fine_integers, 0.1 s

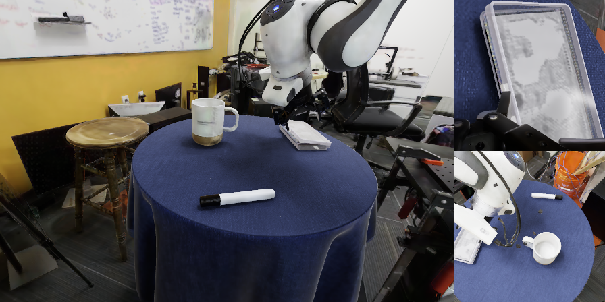R 452 -167 49, -27 -54 -80, -89 -18 42, 88. Camera 467 510 269, 28 -85 -45, -94 -33 5
45198,-16662,4930,20214,-14686,1350,8800

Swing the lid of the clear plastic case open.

44623,-16298,6428,20270,-14712,1104,8800
